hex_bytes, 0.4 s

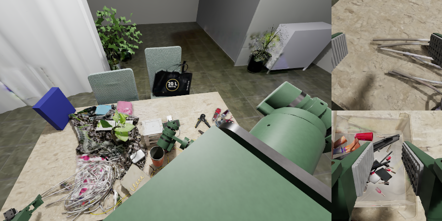R 29 775 561, -1 79 61, 97 -13 19, 34. L -676 794 93, -47 69 55, 76 0 64, 85. Base. Head -40 49. Camera 920, 0 75 66, 100 0 0

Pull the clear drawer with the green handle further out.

80182E8047CB8157DC935800800800800800800000800800800800800
